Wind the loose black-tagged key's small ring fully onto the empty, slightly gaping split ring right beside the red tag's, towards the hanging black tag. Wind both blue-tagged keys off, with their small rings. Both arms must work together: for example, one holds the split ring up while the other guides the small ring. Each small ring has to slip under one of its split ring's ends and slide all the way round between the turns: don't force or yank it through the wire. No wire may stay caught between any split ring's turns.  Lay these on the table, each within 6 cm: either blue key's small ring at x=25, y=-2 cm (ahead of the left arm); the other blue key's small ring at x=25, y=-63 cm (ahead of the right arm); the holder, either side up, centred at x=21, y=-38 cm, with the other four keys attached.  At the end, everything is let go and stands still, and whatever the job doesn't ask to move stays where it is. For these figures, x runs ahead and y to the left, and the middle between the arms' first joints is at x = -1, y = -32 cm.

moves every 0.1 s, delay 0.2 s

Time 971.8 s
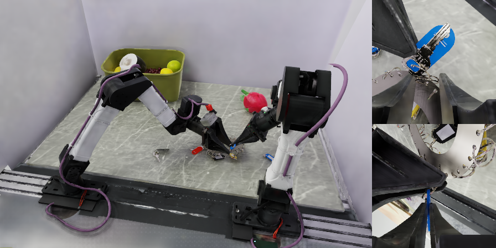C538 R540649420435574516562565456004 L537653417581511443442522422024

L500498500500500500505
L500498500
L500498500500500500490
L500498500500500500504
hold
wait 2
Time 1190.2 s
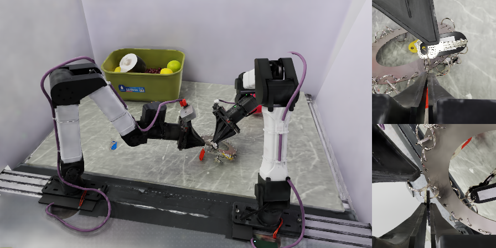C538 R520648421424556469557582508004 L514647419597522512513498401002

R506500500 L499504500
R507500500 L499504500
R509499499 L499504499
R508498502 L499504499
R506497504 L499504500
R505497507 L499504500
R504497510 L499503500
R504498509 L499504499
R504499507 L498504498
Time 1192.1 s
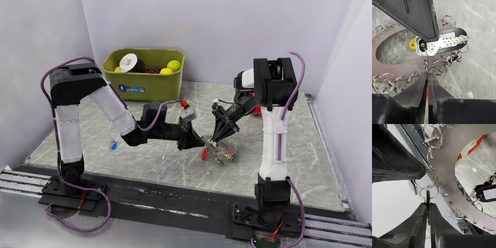C538 R520648421424556467557582506004 L514648420596523513514498401002

R503499498504500500497
R503498498504500500497 L500498501
R504497498504500500497 L500497501
R504496498505500499497 L500497501
R504497498505500499497 L500497501
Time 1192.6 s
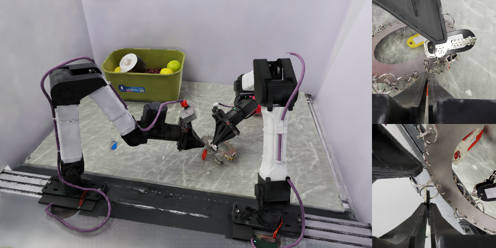C538 R520649419424555466557582504004 L514648419596524512513497401002

R504497498506500499497 L500498501
R504498501505500499497 L500498501
R504499502505500499497
R504499504505500499497
R504499504505500499497
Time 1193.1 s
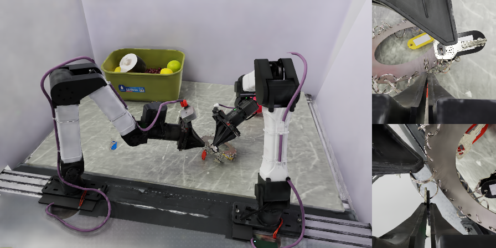C538 R520648417424555466557582504004 L514648419597523512513498401002

R504499504505500499497
R504499504505500499497 L499502500
R504499504504500499497 L499502500
R504499502503500499497 L499502500
R503500501 L499502500
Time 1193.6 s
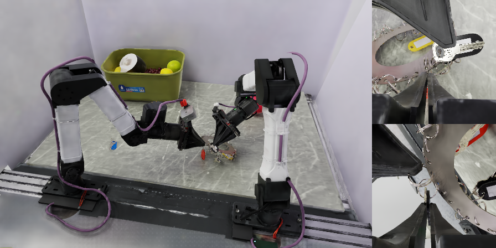C538 R520648417423555467557582506004 L514647419597522512513498401002

R503501501 L499502500
R503502500 L499502500
R502502500 L499502500
R502502500 L499502500
L499502499
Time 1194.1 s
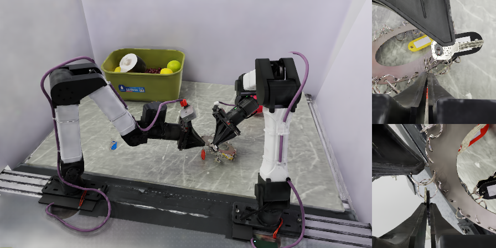C538 R520648417424556468557582507004 L514647419597522512513498401002

L499502499
L499502500
L499502500
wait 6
R502496499
R503493498
R505489498
R506486496
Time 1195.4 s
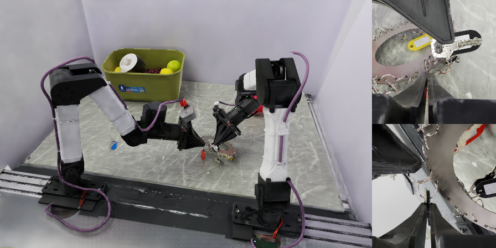C538 R520648417424557468557581508004 L514648419597523512513498401002

R509485506501503498497
R511485517502506495497
R512486527504509494497
R512486531504511492497
R513491535503513491497
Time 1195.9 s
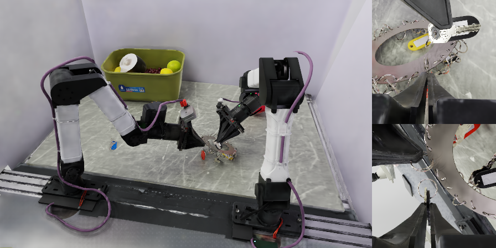C538 R523646420424559472559580509004 L514648419597523512513498401002

R514495542503513489497
R511498536502511491497
R512502539501511490497
R513508540499512490497
R511509534498510491497
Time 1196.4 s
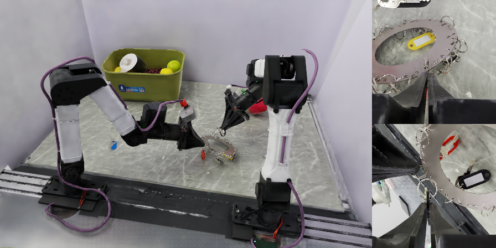C538 R528642432427567486567574508004 L514648419597523512513498401002

R513510538499511491497
R514509540499512490497
R511508535500510492497
R511514537500507490497
R511519536499503489497
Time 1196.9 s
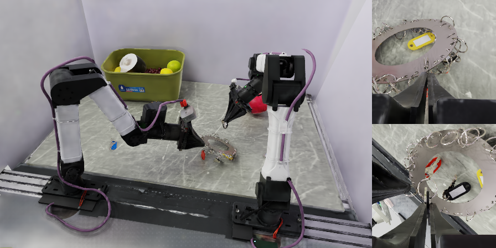C538 R533643445434575495575567502004 L514648419597523512513498401002

R511522540499501487497
R510523534498500488497
R509520524496500489497
R504513514496500492497
R501511511496499493497
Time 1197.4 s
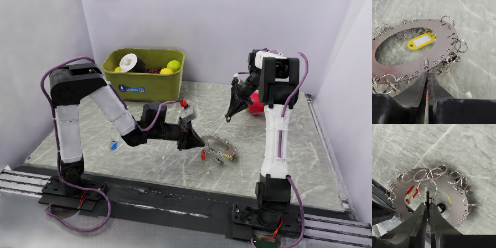C538 R538648459443582501582557502004 L514648419597523512513498401002

R500511508496499494497
R499512510497499495497
R499513509497500495497
R499512508497500495497
R499511509497500495497
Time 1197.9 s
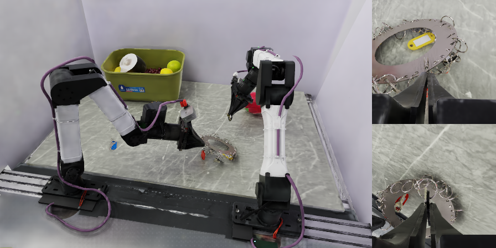C538 R541650465449586500586551503004 L514648419597523512513498401002

R498511509497499496497
R498511508497499496497
R497511504497500497497
R496509500497500498497
R495507500497500499497
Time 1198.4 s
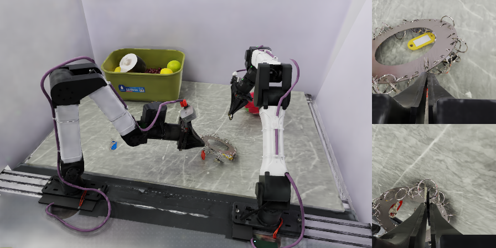C538 R542652468453588500588547504004 L514648419597523512513498401002

R495507500497500499497
R495507500497500499497
R496507500
R497505500
R499502501
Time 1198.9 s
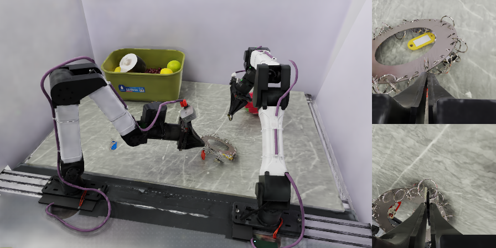C538 R541653468453588498588547504004 L514648419597523512513498401002

hold
hold
hold
hold
hold
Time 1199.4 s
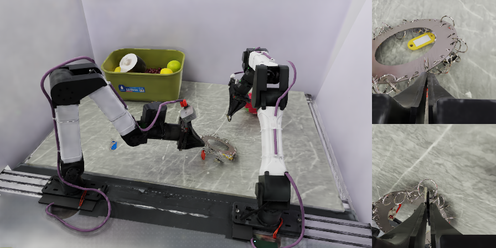C538 R541654468454589497589546503004 L514648419597523512513498401002

R501506499500499499497
R501511497500497499497
R502516496500496498497
R501518496501495498497
R501516498502494498497
R500511501503494499497
R500509502504494499497
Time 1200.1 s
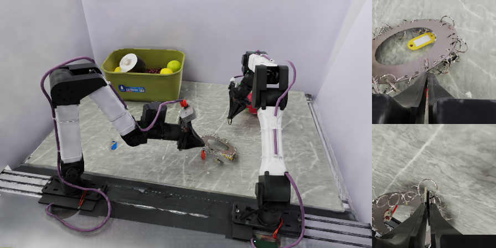C538 R541658466456589494589545502004 L514648419597523512513498401002

R500510501503494499497
R500513499503494499497
R500514498502494499497
R500512498502494499497
R500507501503495500497
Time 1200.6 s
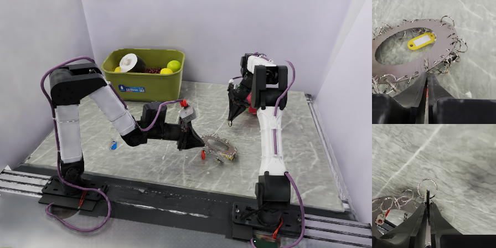C538 R541660466457590494590544505004 L514648419597523512513498401002

R500505501503496500497
R500505501502497500497
R499505500502497500497
R499504500502497500497
R499503500501497500497
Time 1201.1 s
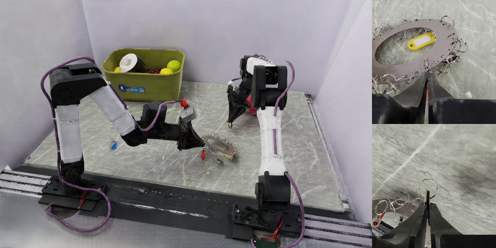C538 R541661466457590494590543507004 L514648419597523512513498401002

R499500501
R500499501
hold
hold
hold
